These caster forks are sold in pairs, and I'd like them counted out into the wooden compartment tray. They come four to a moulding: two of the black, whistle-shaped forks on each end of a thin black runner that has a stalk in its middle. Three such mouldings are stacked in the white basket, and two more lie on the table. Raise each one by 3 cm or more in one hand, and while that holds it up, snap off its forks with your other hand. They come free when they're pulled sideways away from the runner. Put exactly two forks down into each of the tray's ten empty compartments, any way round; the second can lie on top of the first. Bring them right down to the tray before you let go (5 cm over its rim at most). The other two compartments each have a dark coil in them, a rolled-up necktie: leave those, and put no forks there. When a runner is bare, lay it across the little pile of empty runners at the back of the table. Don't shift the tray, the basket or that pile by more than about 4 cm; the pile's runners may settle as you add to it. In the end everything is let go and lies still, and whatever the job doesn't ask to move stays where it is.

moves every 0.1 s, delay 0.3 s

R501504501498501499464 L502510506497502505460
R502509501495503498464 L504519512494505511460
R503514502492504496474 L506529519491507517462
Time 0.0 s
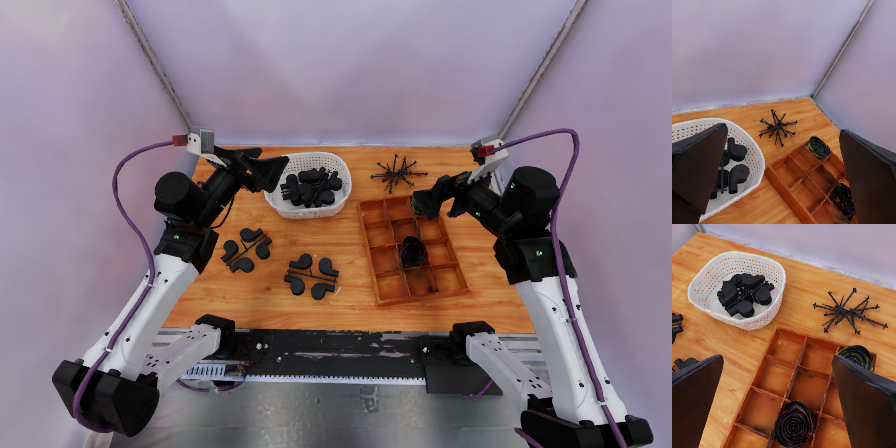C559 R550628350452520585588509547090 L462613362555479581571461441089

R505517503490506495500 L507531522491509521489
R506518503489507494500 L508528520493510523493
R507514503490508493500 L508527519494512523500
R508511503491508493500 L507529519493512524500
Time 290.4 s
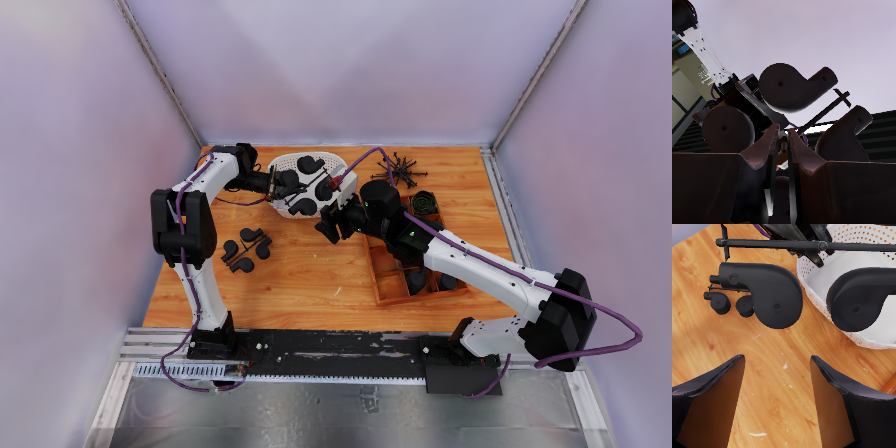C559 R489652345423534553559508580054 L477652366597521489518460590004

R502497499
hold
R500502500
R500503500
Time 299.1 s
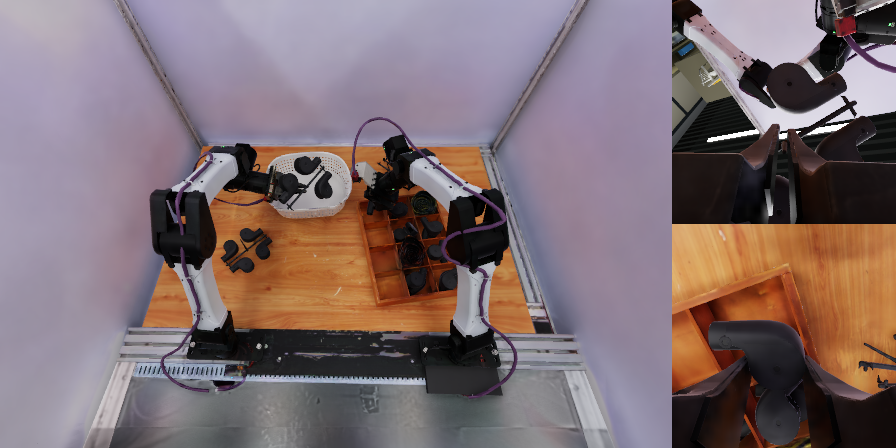C559 R529696384452586517519491598040 L477652366597522490518460590004

R499501499
hold
hold
hold
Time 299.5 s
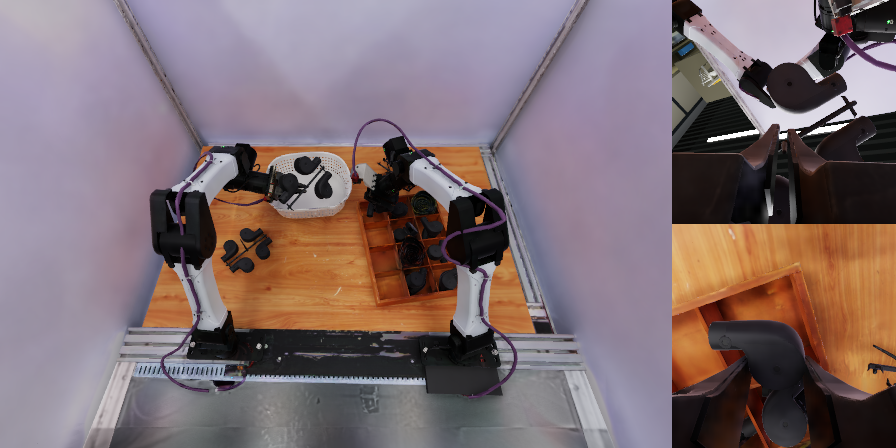C559 R529696383451586515518493598040 L477652366597522490518460590004

hold
R497503502
R495507502
R495517502
R496527503
R497523504501501500514
R496513507502501500510
R495501508504501501510
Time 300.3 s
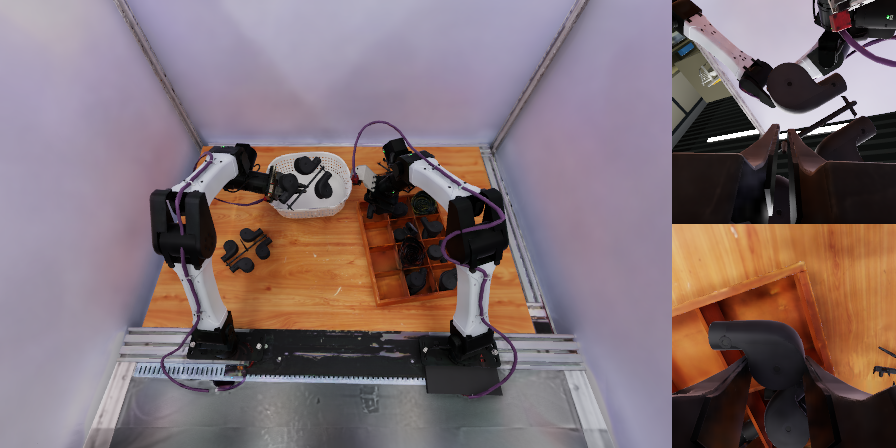C559 R529699382451586513518495598040 L477652366597522490518460590004

R496498508504501500500
R497499507503501500500
R498498506
R498482506
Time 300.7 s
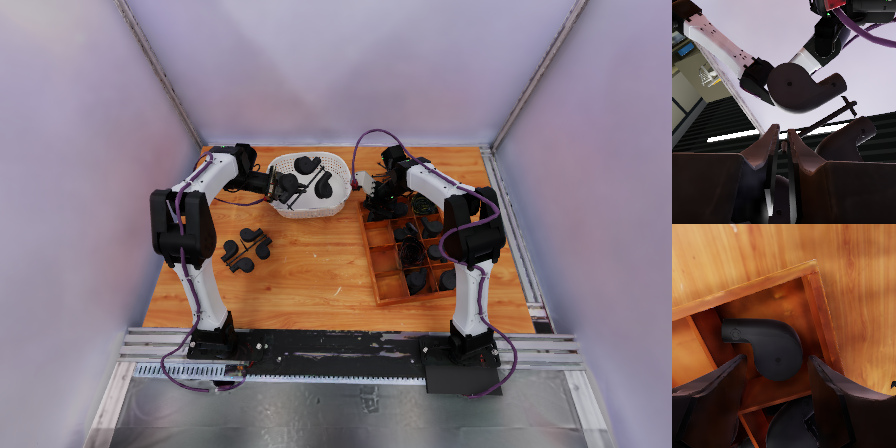C559 R529704382451586512518496598051 L477652366597522490518460590004

R498465504
R492445496504504506500
R485430487505507511500
R479427473506509517517
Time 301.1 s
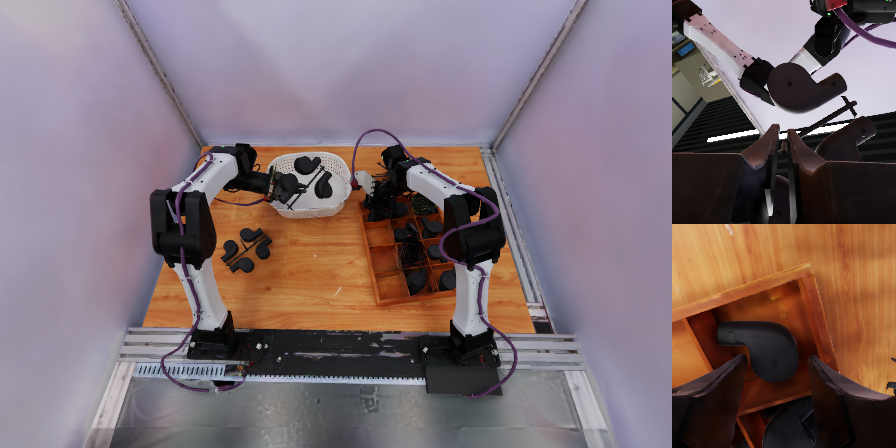C559 R529703383451586513518495598051 L477652366597522490518460590004

R471422467507510523517
R467427467509511526513
R465434472509511528500
R464440475510512528500
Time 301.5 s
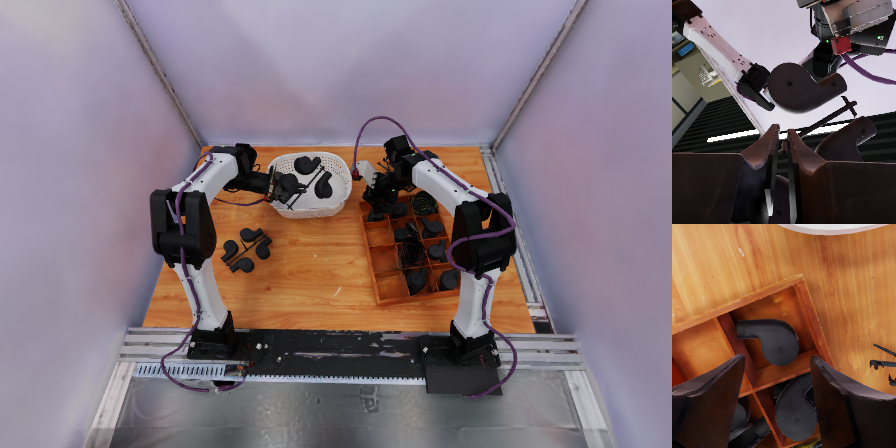C559 R526690379446582520524493597060 L477652366597522490518460590004

R464441477510512529500
R463439479511513529500
R462436481512513530500
R458437485513513530500
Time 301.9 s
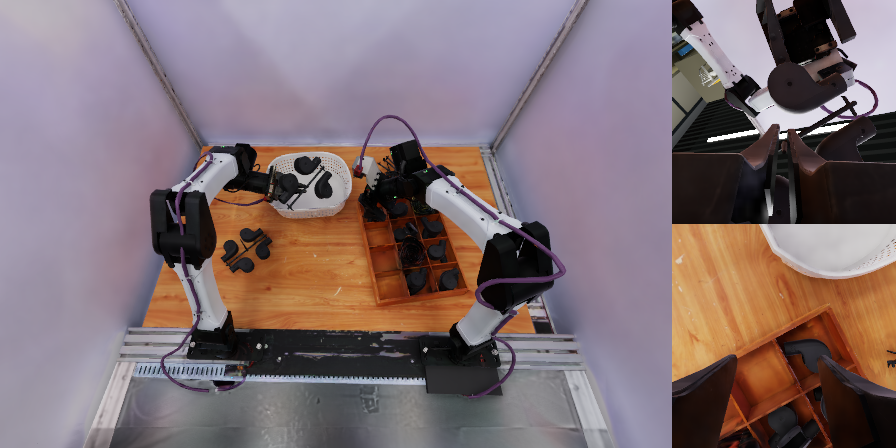C559 R518675368433567531536493593067 L477652366597522490518460590004

R456440488513515530500
R459453502511513523500
R466464514509511517500
R476472523507510512500
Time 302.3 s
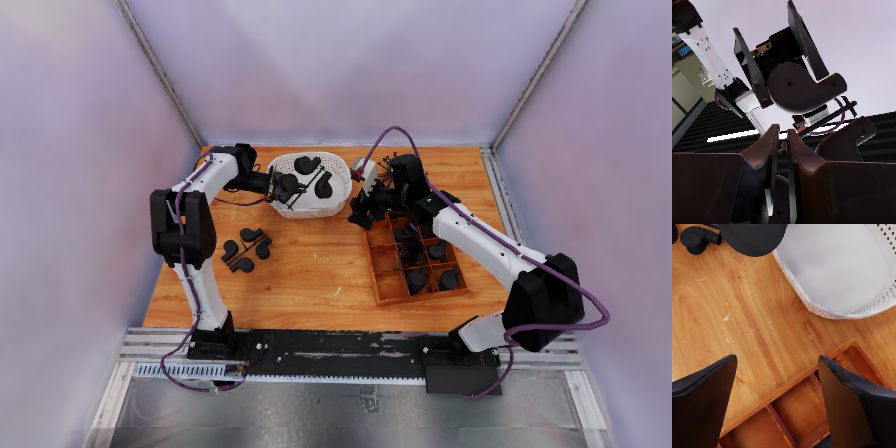C559 R506664359422547542546497589067 L477652366597522490518460590004

R481481525505508508500
R485481522505507506500
R486475519506505506500
R487472516507504506500
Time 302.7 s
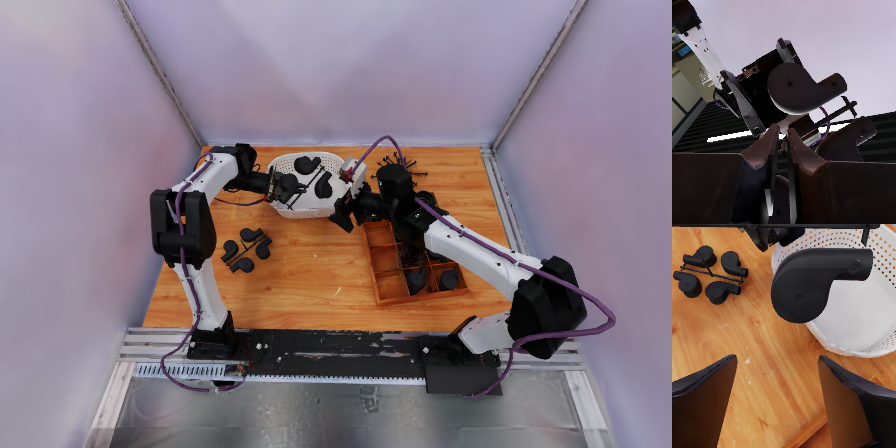C559 R496659358419536547551500586067 L477652366597522490518460590004

R487473516507503506500
R488476516506503505500
R488478515506503504500
R488477515506503504500
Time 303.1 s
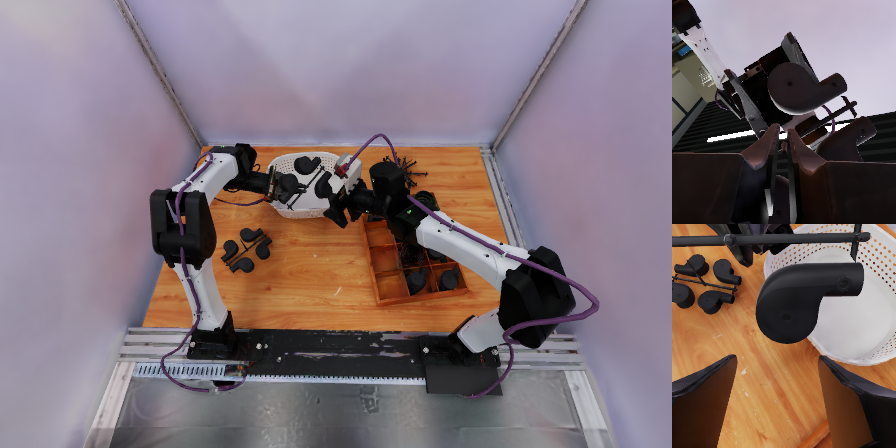C559 R493659361420535550553501585067 L477652366597522490518460590004

R490477513506503504500
R493478511505503504500
R495480510505503504500
R496480509505503504500
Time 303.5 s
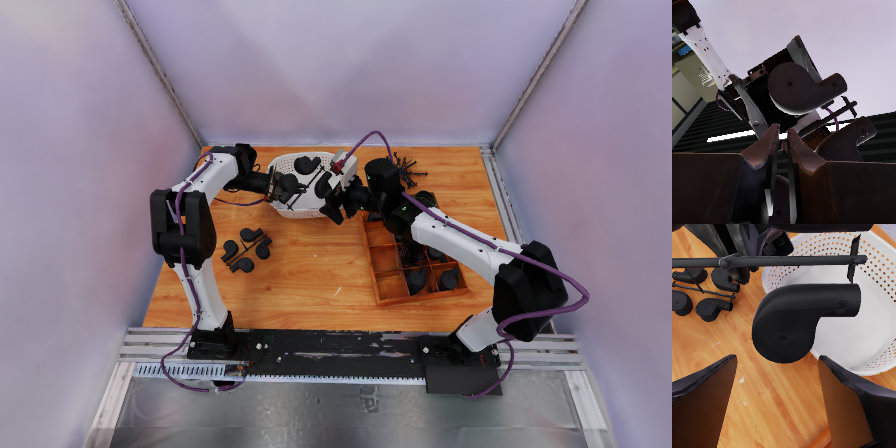C559 R491659364420534550553501585067 L477652366597522490518461590004

R496480509505503504500
R496480509505503504500
R496482508505502503500
R497487505504501503500
